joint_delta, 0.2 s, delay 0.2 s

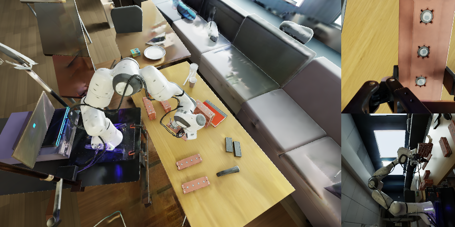R joints 20 34 -24 -118 34 126 9, 502 15 121, -28 27 -92, 63 77 3, 61. Camera 379 -481 1173, 6 53 -84, 100 -10 1

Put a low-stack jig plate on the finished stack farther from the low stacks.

R466519482530421524374459
